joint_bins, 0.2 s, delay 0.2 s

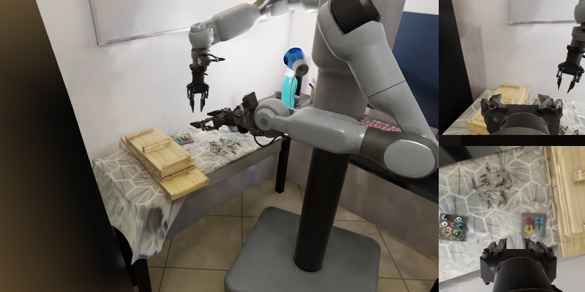R joints 22 70 -75 69 0 0 -69, 561 -34 119, 5 5 -100, 62 78 7, 38. L joints 98 -74 -33 -129 -12 18 2, 410 200 211, 94 -18 -29, -17 -98 3, 89. Camera -87 1044 682, 39 -77 -51, -89 -45 0

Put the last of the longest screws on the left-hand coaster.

130 128 125 128 130 128 129 254 128 128 128 128 128 128 128 255
